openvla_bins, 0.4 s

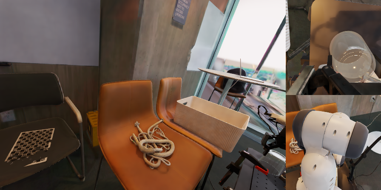R 585 283 510, -17 91 37, 74 37 -56, 66. Camera 410, 17 -91 -38

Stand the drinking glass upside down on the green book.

132 101 118 128 128 128 76
